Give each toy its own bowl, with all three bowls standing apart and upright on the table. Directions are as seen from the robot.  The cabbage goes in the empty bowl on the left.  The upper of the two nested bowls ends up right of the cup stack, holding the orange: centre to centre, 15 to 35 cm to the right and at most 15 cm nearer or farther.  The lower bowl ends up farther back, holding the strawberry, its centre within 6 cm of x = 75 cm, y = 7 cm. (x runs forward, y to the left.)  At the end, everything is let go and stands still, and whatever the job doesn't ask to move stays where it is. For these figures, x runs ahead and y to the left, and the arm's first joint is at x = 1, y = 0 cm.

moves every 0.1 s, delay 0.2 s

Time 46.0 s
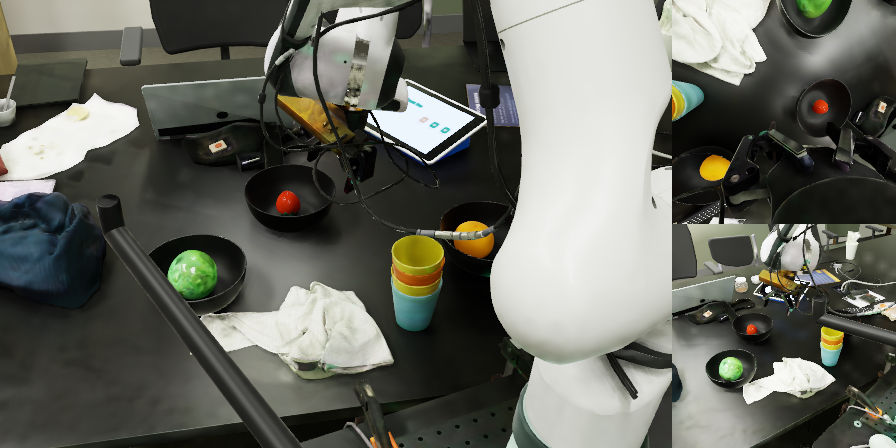C537 R499668511484597516431477569084e531531413

R500493497
R500497498
hold
R500503501
R499503502
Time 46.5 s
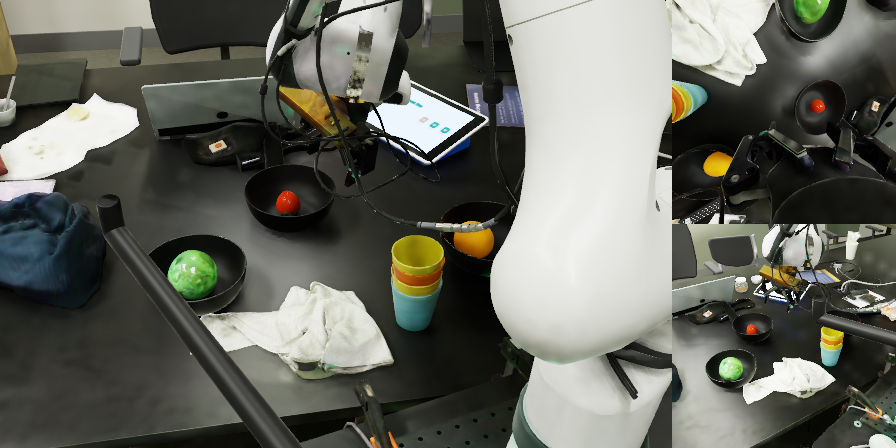C537 R499665509483597517431476569084e532529412

R499503503
R499502503
R499502503
R499502503
R499502503
R499502503
R500502503
R500502504
R500502504
R500501504
R500501503
R500500502
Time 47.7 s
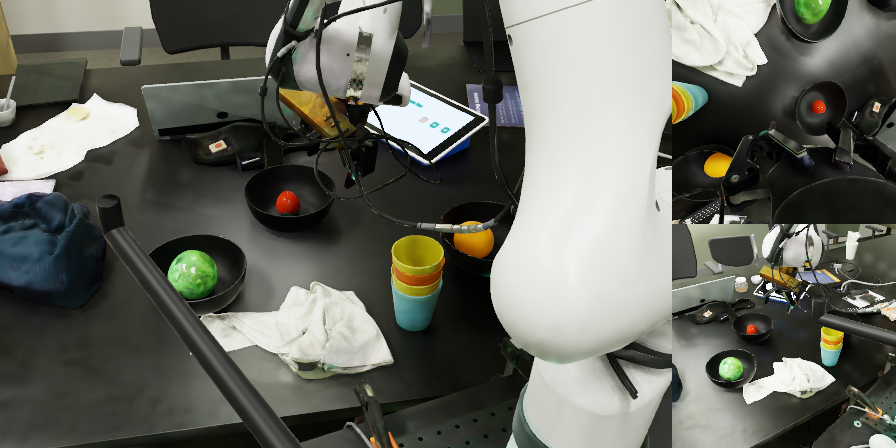C537 R499666509483597517431476569084e531530412

hold
hold
hold
hold
hold
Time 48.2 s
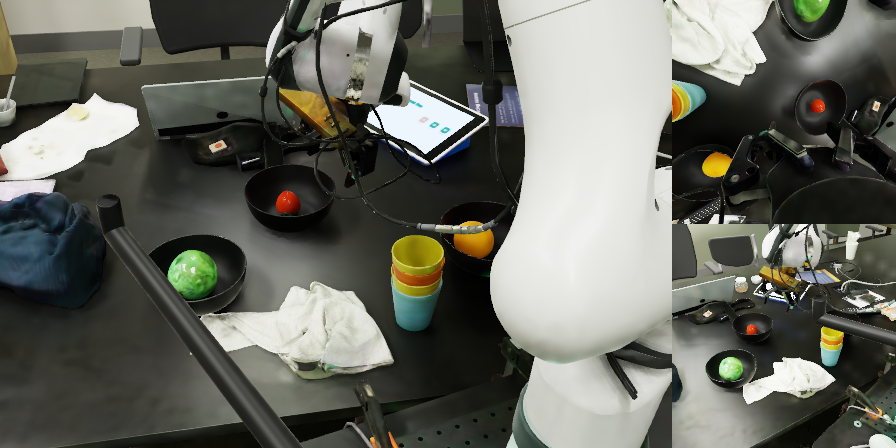C537 R499666510483597517431476569084e531530412

hold
hold
hold
hold
hold
